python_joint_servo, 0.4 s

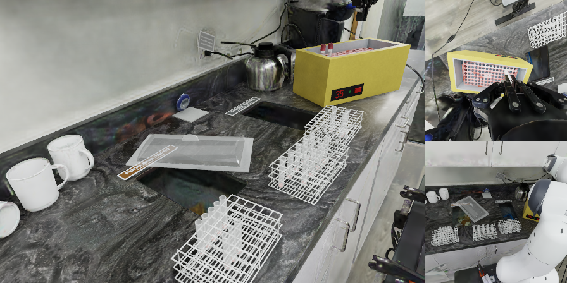R joints -14 7 -20 -103 4 111 -23, 513 -321 277, 3 -1 -100, 23 97 0, 12. Camera 105 671 414, 66 -57 -49, -68 -73 -7
arm.servo_j([-0.241, 0.119, -0.348, -1.790, 0.078, 1.936, -0.395])
arm.gripper.move(0.012)

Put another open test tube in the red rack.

arm.servo_j([-0.377, 0.472, -0.382, -1.359, 0.188, 1.802, -0.399])
arm.gripper.move(0.000)
